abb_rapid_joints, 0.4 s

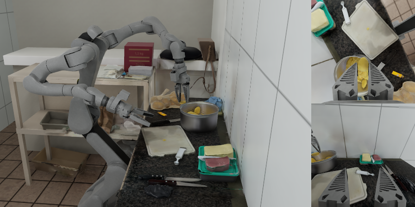R joints -143 5 9 -165 4 -24 6, 357 -273 206, 93 -3 -36, -2 -100 3, 119. L joints -44 30 117 -104 -30 38 -61, 525 57 205, 13 -3 -99, -89 45 -13, 42. Camera 539 -1766 847, -10 93 -34, 99 10 0
T_ROB_R: MoveAbsJ [-142.9,4.7,9.2,-165.4,3.8,-23.6,6.2], vmax, fine, tool0;
T_ROB_R: g_MoveTo 118.5;
T_ROB_L: MoveAbsJ [-44.1,29.9,116.5,-104.0,-30.4,38.3,-61.1], vmax, fine, tool0;
T_ROB_L: g_MoveTo 42.4;

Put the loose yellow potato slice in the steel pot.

T_ROB_L: MoveAbsJ [-44.7,32.9,120.1,-100.4,-31.0,36.3,-58.1], vmax, fine, tool0;
T_ROB_L: g_MoveTo 38.4;
